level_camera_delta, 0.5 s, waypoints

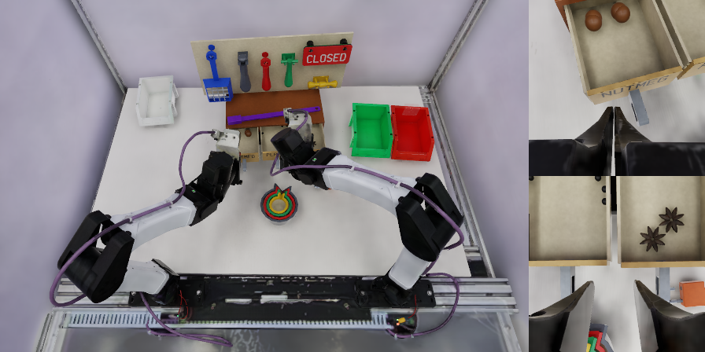R 63 827 520, -3 64 77, 100 0 4, 39. L -109 831 508, 20 42 89, 98 -1 -22, 0. Camera 957, -2 87 49, 100 3 0

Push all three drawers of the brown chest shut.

R497502565499499500499 L496501566500500500500
